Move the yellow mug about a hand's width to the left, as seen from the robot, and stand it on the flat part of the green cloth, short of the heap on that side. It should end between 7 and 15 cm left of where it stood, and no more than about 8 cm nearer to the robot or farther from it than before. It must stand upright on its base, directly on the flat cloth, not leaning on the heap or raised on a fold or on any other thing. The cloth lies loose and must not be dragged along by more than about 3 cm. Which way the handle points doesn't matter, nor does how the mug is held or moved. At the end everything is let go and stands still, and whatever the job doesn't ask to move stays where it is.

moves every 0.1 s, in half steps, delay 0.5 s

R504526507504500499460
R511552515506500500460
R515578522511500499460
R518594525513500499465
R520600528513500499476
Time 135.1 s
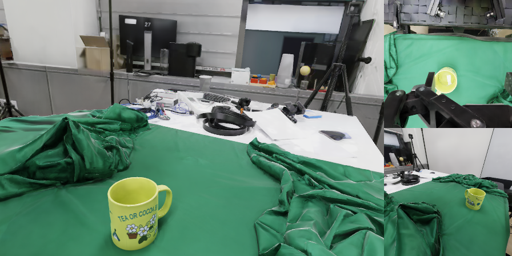C520 R458491324498596473407509537087e412405233

R516570519510500501486
R518570519510500501500
R521572524512500501500
R522584528515500500500
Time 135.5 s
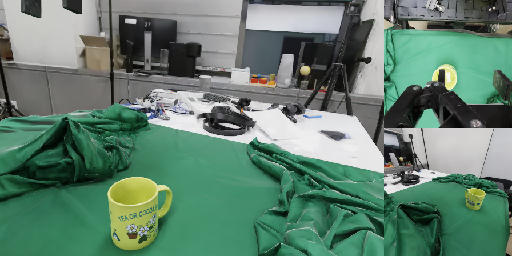C520 R459499327499597476407508536054e413405235

R518566519510500501500
R518570519510500501500
R521574524512500501500
R524584527515500500500
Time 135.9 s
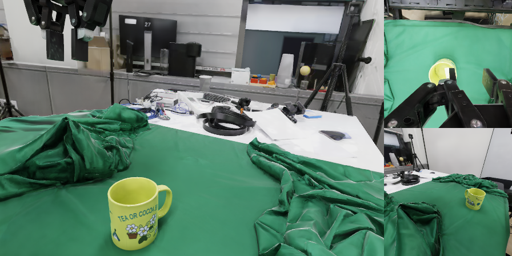C520 R461510330499598481407507537040e415403239

R518566519510498501500
R518570519510498503500
R521574524512498501500
R522580526514498502500
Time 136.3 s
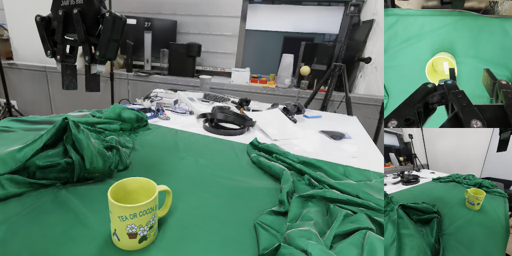C520 R463521333500599485408506538040e418402245

R518568519512498503500
R516562517510498503500
R516552517510498503500
R514546516510500501500
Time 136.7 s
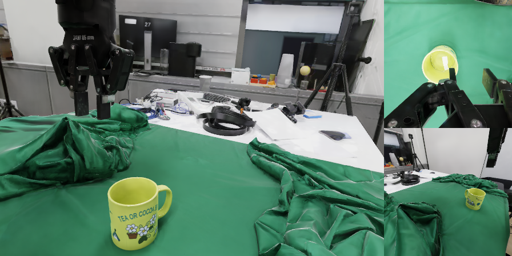C520 R466533337501600491408504538040e422401253

R513540514508500500500
R512534511508498500500
R510528511506498502500
R510524509506498502500
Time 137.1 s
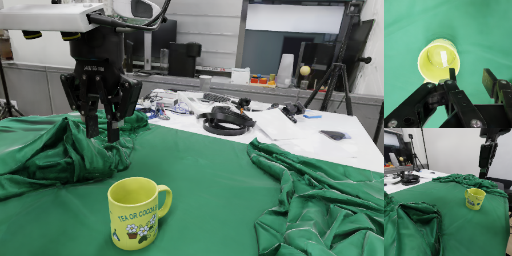C520 R467541339500600494407502538040e426400260

R510522509506500502500
R510520511506500500500
R510520511506498500500
R508514508
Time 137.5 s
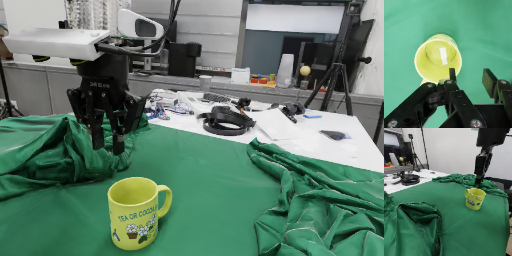C520 R468547340500600497407502538040e429401266

R507508506
R507504506
R507500506
R507500506
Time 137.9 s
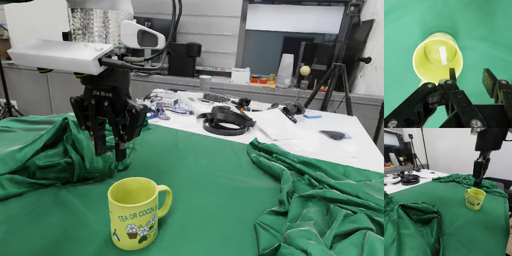C520 R469550341500600498408501538040e430401269

R507500506
R505500503
hold
hold
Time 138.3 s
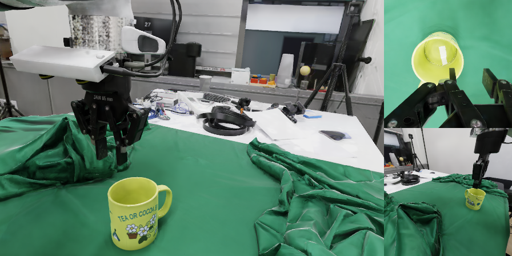C520 R469551341500600498407501538040e431401271

hold
hold
hold
R497522495
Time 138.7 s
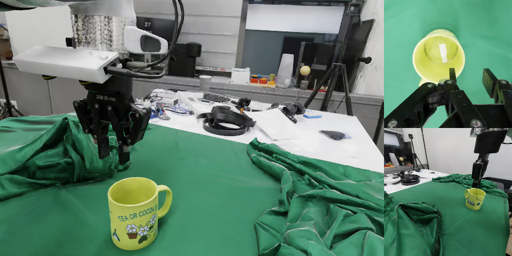C520 R470551342500600500407500537040e431401271

R499544489
R500568485
R500584485499502502500
R501580490
R501574496
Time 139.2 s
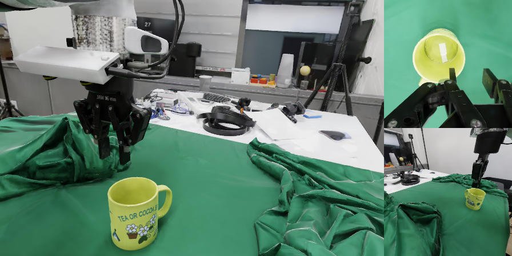C520 R470552342500600500407500537040e432402273

R500558500
R498544508
R497526512499498502461
R496514514499498502460
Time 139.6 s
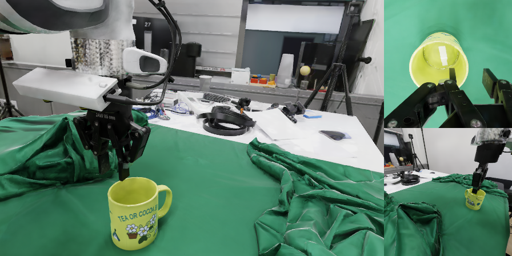C520 R470562339500600501408500538040e436404281

R498504514500498500464
R499500512500500500475
R497500510500500500485
R497500505499500502494
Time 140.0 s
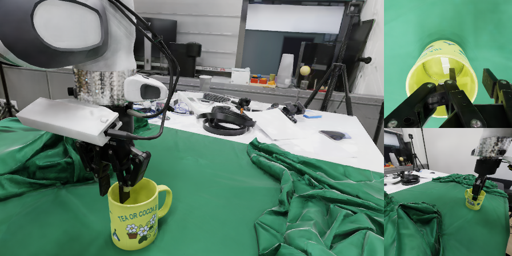C520 R470569338500600500408500538031e439407288

R495502503499500502495
R496500501499500502495
R496500501
R496500501
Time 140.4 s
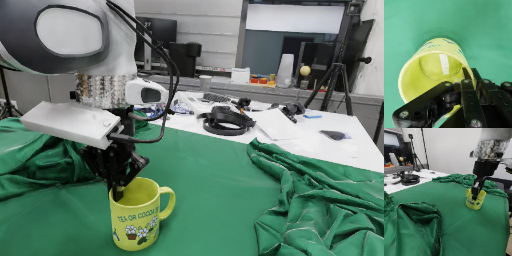C520 R470569340500600500407500538006e439407289

hold
hold
R498490499
R498478499
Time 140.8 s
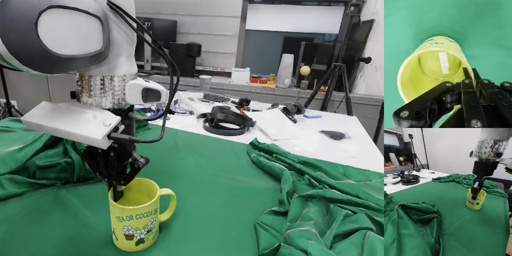C520 R470569340500600501407500538006e440407289

R499452498
R499426498
R502426501
R506436500
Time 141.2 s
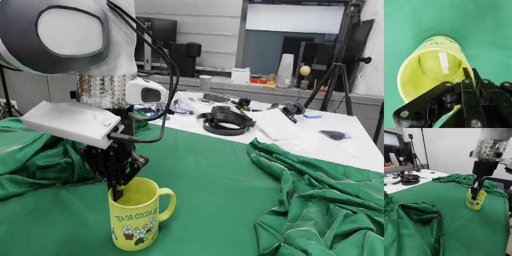C520 R470569340500600501407500538006e440407289

R507454496
R504468491
R503476488
R505478489
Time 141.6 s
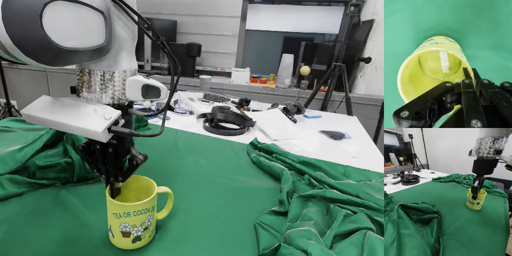C520 R469565340498600499407499536006e438406286

R504478493
R501482498
R498488499
R498494501
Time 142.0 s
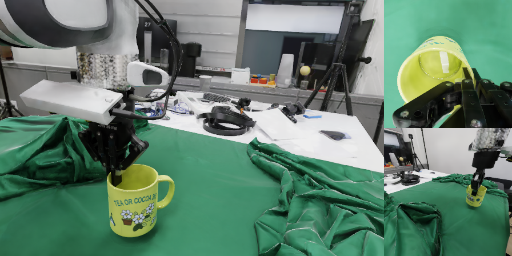C520 R469562341499600499407499537006e436404282

hold
R501504502
R501506502
R501506502
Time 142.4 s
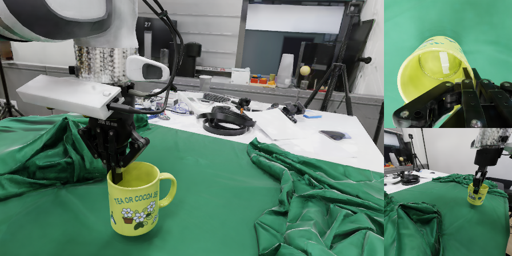C520 R470559340499600500407499538006e435403279

R501506502
R501506502
R501506502
R501506502
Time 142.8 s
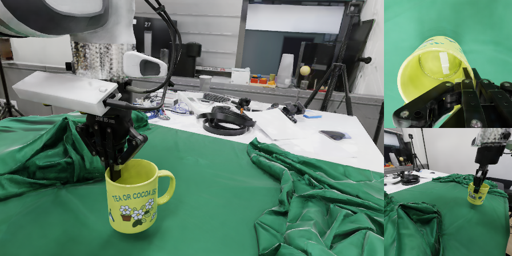C520 R469559339499600500407499538006e435403278

R501504502
R503504503
R503502505
R503500505
R503500505
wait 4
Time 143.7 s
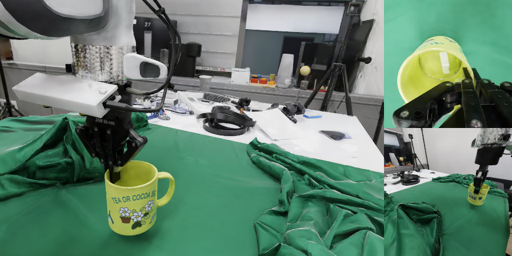C520 R469559339499600500407499538006e435403279

R475498510
R449498520
R424498530
R408500536
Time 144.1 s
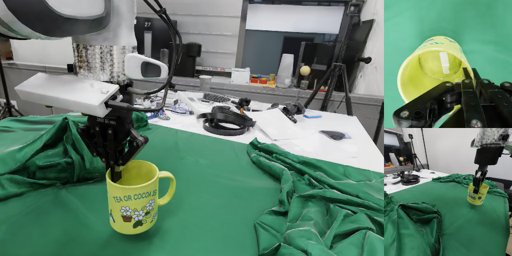C520 R469559340499600500407499538006e434403279

R416500530
R423508525
R434514522
R443520520
R461518515
R472524513
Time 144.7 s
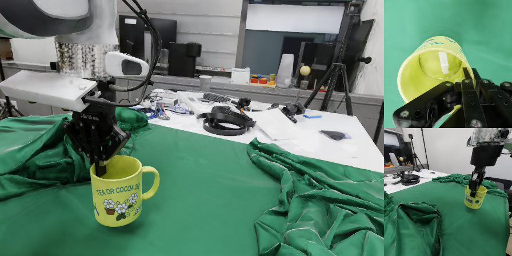C520 R457559346499600500407499537006e432403281

R480526511
R485528511
R485526511
R485522509
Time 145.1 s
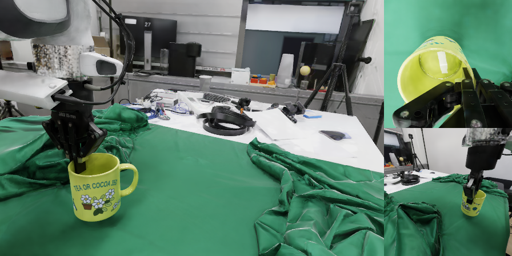C520 R448561348499600499407500537006e431404283

R489520510
R492520508
R494520507
R495520505
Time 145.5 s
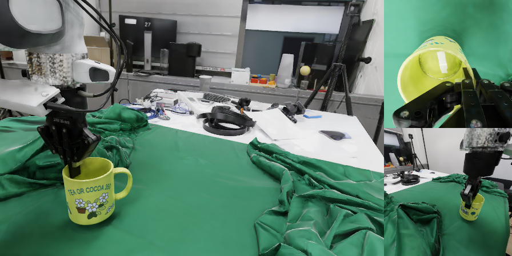C520 R447565349499600499407500537006e431405287

R495514503
R495508503
R495504503
R495502503
